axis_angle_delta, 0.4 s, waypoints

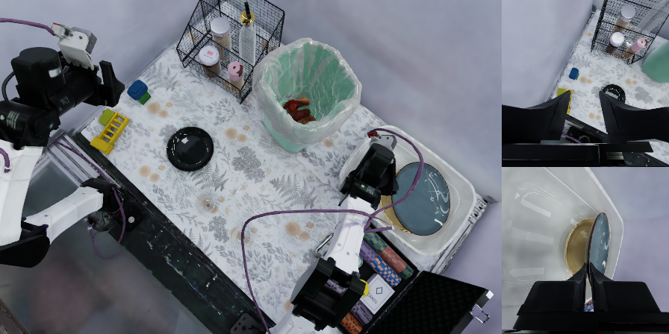R 578 -297 100, 69 -42 -59, 22 -65 73, 6. L 247 411 301, 75 33 -57, 40 -91 1, 59. Camera 188 -95 963, 18 16 -97, 66 -75 0

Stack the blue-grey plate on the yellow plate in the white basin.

right position: -0.3 0.5 -3.3; rotation: -0.22 0.98 -0.01 0.4; gripper: 2.0
left position: -0.1 0.0 -0.1; rotation: 0.45 0.10 -0.89 0.8; gripper: 5.9
